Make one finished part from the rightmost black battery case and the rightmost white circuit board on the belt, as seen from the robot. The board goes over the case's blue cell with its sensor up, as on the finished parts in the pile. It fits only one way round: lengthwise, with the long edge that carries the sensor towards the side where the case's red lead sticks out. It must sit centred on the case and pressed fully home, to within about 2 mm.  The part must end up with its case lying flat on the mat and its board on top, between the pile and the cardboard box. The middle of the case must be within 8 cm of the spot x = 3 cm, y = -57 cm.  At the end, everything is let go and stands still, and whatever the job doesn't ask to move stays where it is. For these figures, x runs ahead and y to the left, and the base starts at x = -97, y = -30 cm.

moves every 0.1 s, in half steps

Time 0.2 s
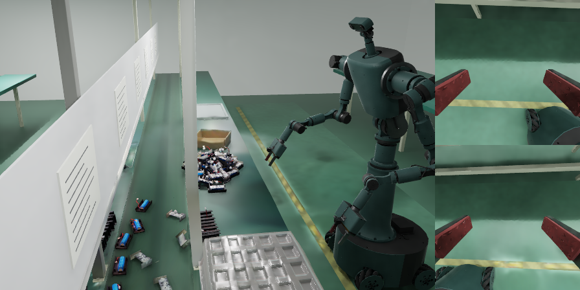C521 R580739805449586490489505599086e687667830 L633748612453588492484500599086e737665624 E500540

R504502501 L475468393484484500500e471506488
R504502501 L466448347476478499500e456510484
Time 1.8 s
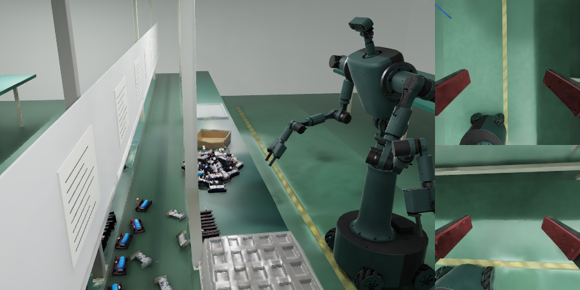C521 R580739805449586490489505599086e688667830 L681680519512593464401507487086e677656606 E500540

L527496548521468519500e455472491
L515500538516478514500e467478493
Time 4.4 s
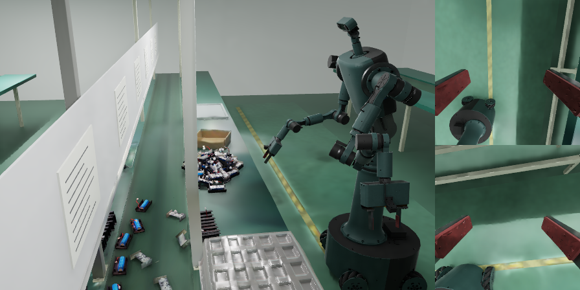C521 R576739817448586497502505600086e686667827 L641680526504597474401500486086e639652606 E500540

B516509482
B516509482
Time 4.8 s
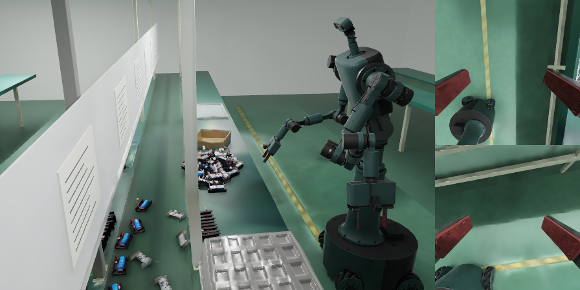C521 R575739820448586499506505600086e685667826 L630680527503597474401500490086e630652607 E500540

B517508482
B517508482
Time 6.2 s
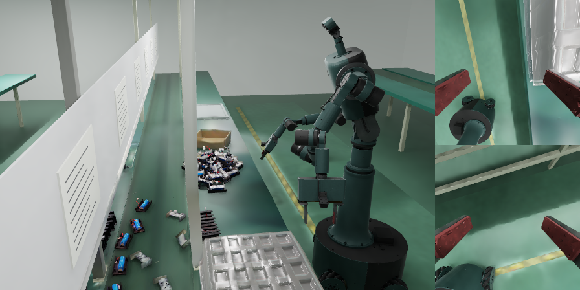C521 R573739831449586506519505598086e683667823 L590680534500597474400500503086e600652613 E500540

B516508482
B517508482
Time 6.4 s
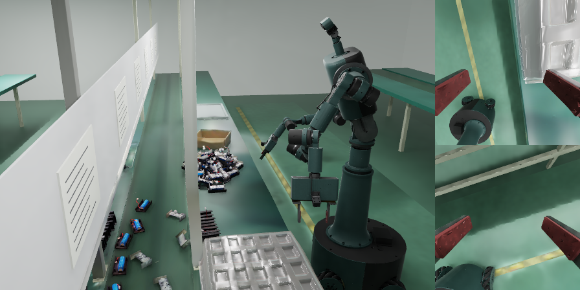C521 R572739833449586507521505598086e682667823 L584680536499597474400500505086e596652614 E500540

B517508482
B517509482
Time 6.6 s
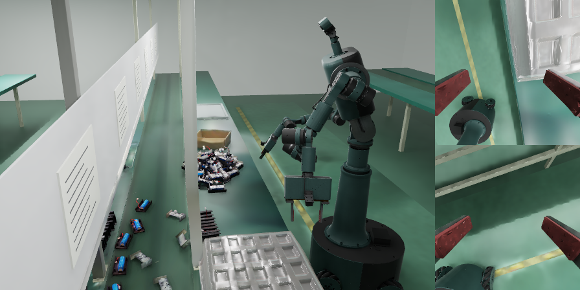C521 R572739834449586507522505597086e682667822 L580680537499597474400500506086e593652615 E500540

B517509482
B516509482
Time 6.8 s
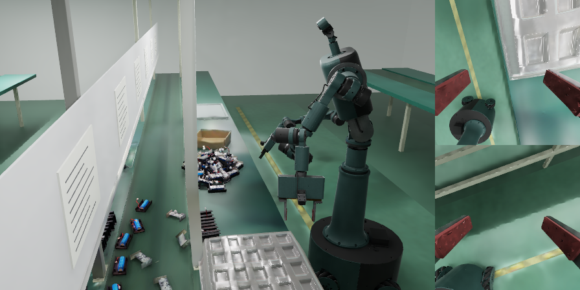C521 R572739836449586509524505597086e682667822 L573680539498597474400500508086e588652616 E500540

B516509481
B516508481
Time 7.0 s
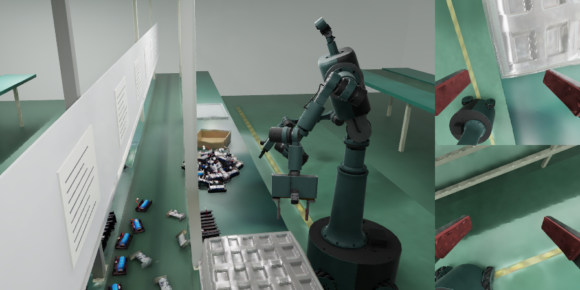C521 R572739838449586510526505596086e681667822 L567680540498597474401500510086e584652618 E500540

B516508481
B516508482
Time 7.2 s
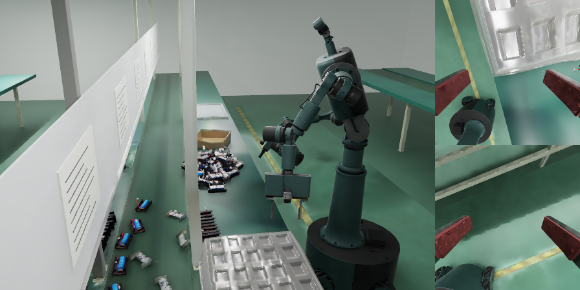C521 R572739840449586510528505596086e681667821 L562680542497597474401500512086e579652619 E500540

B516508482
B517509482
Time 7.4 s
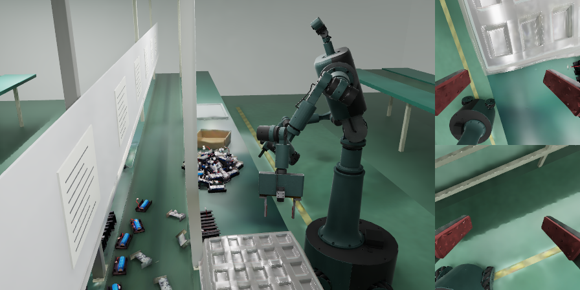C521 R572739841450586511530505595086e681667821 L556680544497597474401500514086e575652621 E500540

B517509482
B517509482
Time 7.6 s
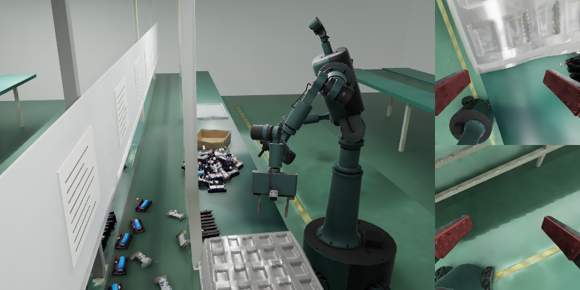C521 R572739842450586512531505595086e680667821 L552680545496597474401500515086e572652622 E500540

B516509482
B516508482
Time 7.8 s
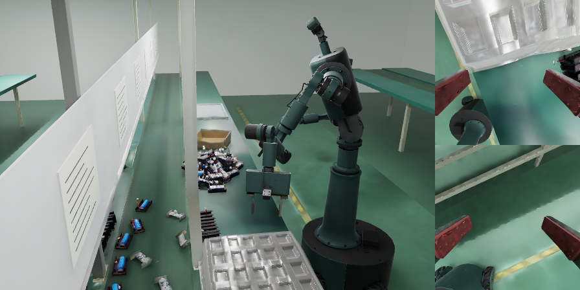C521 R572739844450586513533505594086e680667820 L545680548496597474402500517086e567652624 E500540

B516508481
B516508481
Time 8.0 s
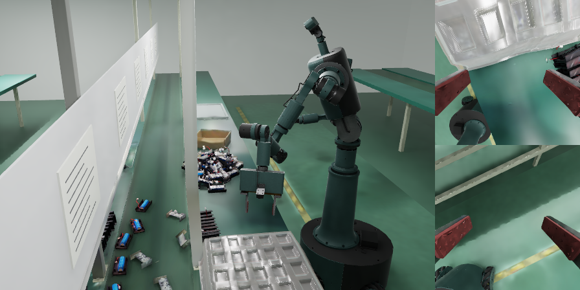C521 R572739846450586514535505594086e679667820 L540680550495597475402500519086e563652626 E500540

B517508481
B517508481
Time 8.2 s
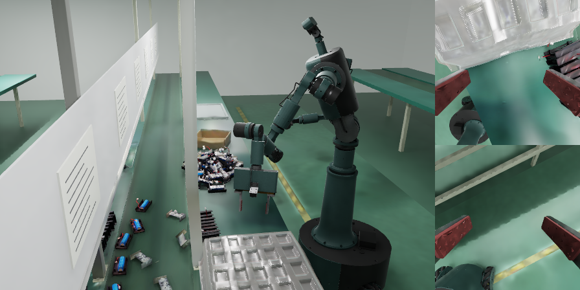C521 R572739848451586515537505593086e679667819 L534680552495597475402500521086e559652628 E500540

B517508482
B516508482
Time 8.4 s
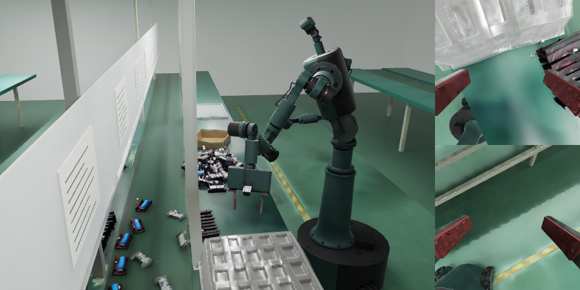C521 R572739849451586516538505592086e679667819 L529680555494597475403500523086e555652630 E500540

B516508482
B516508482
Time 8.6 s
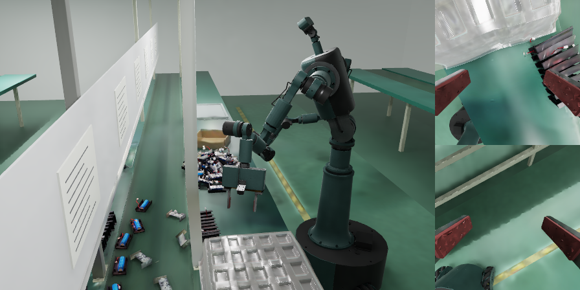C521 R572739851451586517540505592086e678667819 L524680557494597475403500525086e552652631 E500540

B517508482
B517508482
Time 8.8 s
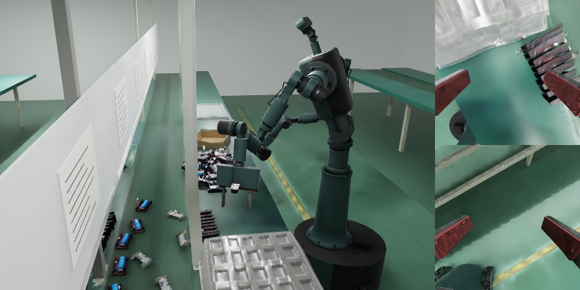C521 R573739852452586518542505591086e678667818 L519680559493597475404500526086e548652633 E500540

B517507482
B517507482
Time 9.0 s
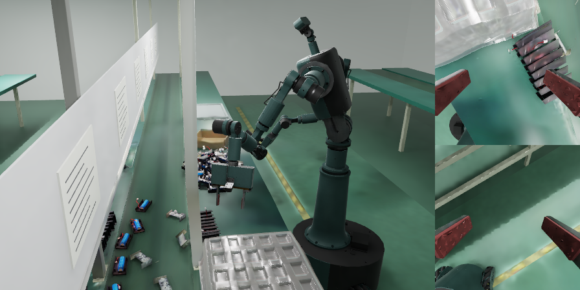C521 R573739854452586519543505590086e677667818 L514680562493597475404500528086e544652635 E500540

B517507482
B517507481
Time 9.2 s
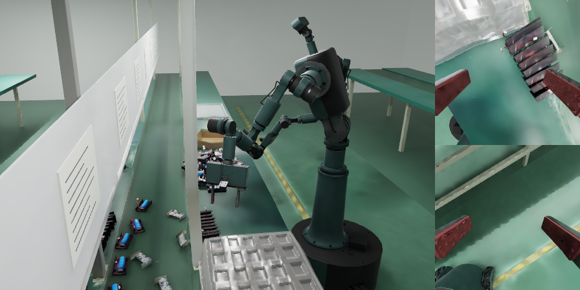C521 R573739855452586520545505589086e677667817 L509680565493597475405500530086e540652637 E500540

B517507481
B517507482
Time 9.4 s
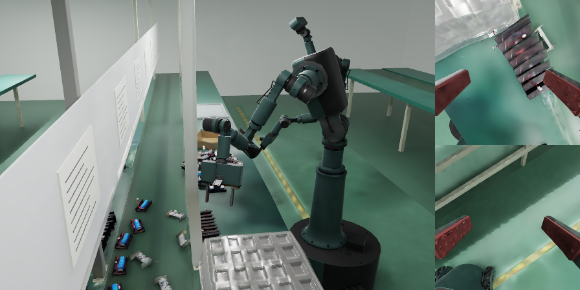C521 R573739857453586520547505588086e676667817 L503680568492597475405500532086e536652640 E500540

B517507482
B517507482
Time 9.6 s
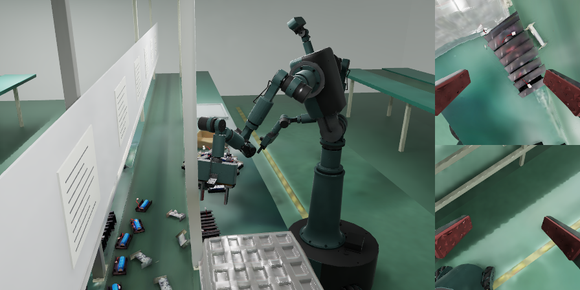C521 R574739859453586521548505588086e676667817 L498680570492597476406500533086e533652642 E500540

B517507482
B517507482
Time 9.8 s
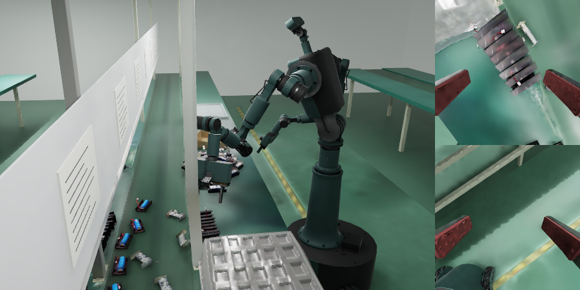C521 R574739860453586522550505587086e675667817 L494680573491597476406500535086e529652644 E500540

B517507481
B517507481
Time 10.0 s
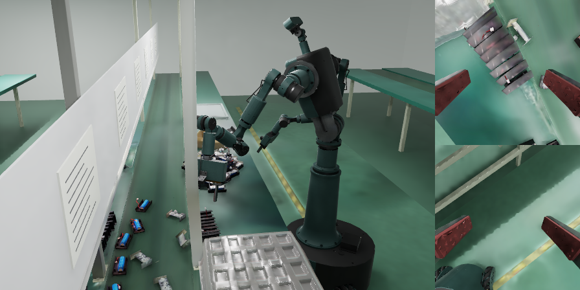C521 R574739862454586523551505586086e675667816 L489680577491597476407500537086e525652647 E500540

B517507482
B517507482
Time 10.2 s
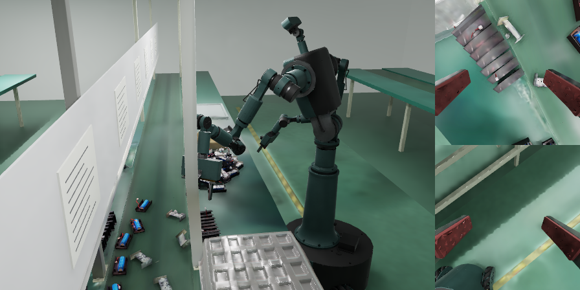C521 R575739863454586524553505585086e675667816 L484680580490597476408500539086e522652649 E500540

B517507482
B517507482
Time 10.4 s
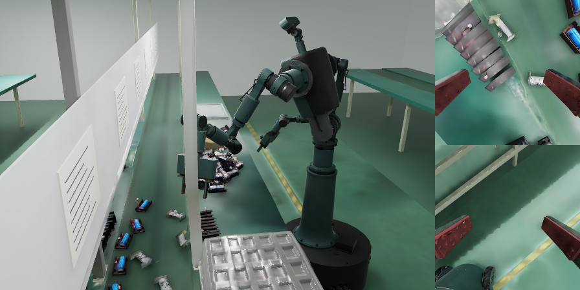C521 R575739865455586525554505584086e674667816 L479680583490597476408500540086e518652652 E500540

B517507481
B517507481
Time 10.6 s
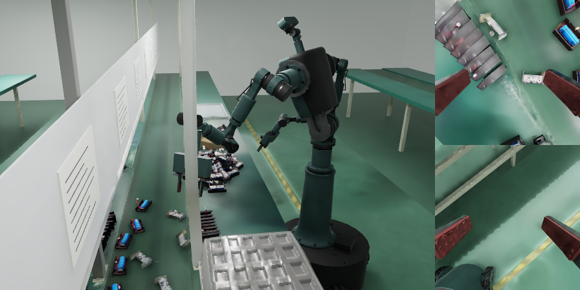C521 R576739866455586525556505583086e674667816 L474680586489597476409500542086e515652655 E500540

B518508482
B518508482
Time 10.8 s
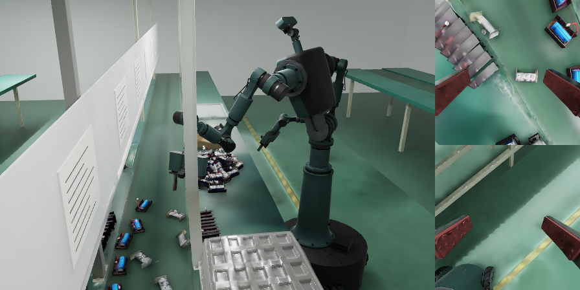C521 R576739868456586526558505582086e673667815 L470680590489597477410500544086e512652657 E500540

B518508482
B517507482
